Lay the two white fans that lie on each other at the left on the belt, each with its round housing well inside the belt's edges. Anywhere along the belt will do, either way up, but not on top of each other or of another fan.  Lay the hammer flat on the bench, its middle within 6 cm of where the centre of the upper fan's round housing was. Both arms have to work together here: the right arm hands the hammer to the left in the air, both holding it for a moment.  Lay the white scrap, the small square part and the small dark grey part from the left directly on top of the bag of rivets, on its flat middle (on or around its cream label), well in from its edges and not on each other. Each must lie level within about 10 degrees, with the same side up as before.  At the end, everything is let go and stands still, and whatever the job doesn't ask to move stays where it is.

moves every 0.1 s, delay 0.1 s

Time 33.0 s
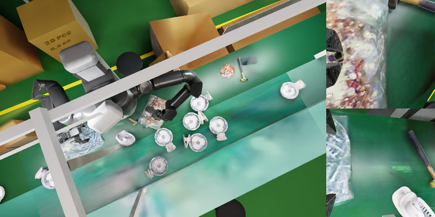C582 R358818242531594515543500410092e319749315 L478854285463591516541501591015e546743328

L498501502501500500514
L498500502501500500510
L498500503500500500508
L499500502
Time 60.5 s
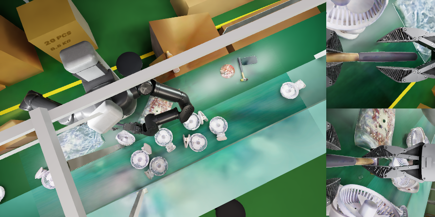C582 R412832257586549485483499401046e302740293 L431835256439578511516499599013e539760293

R472482507 L561489498499492500490
R478487505 L567492502499490499490
R484491504 L566492505499490499490
R492495502 L566494510500488499490
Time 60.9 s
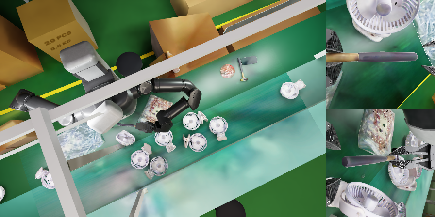C582 R403826259586549486484499401046e300728292 L454830256438578505507500600013e546748314

R497499502 L566496513500487499490
L564499522500485499490
L562501528501484499490
L559503535502483499490
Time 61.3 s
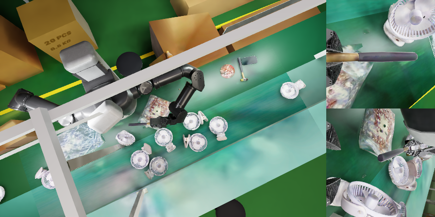C582 R402825259585550486484499401046e300726292 L475828262438578494493501600013e545736336

L557503537501482499490
L556503539501482500490
L556504539501482500490e472481539
L557504539501481499490e473487534
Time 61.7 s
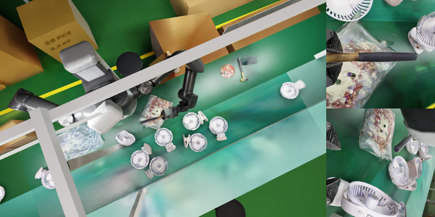C582 R402825259585550486484500401046e300726292 L500829278441578480468500595013e535723356

L556503538500481499490
L557503538500482500490
L557504538501482500490
L557503539501482499490
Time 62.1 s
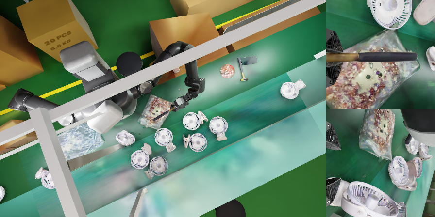C582 R402825259586550486484500401046e300726292 L521830293447578466446500584013e527718366

L556503539501483499490
L557504540501483499490e491511510
L557504539500483499490e493516509
L554511538500484499490
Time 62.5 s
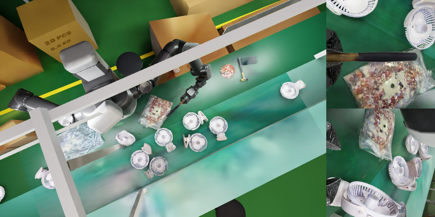C582 R402825259586550486484500401046e300726292 L542830308457578455428500569013e524720369

L552519539500487499490
L546530537501492500490
L540536535501494500490
L525526523502497500490e510539484
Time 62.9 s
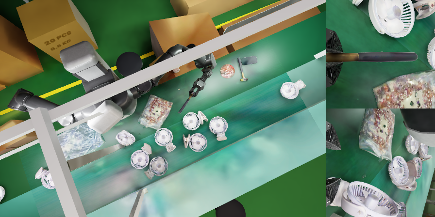C582 R402825259586550486484500401046e300726292 L559836321464578448418501557013e527730366

L515530515e500542489
L512534505
L507528501
L505523497
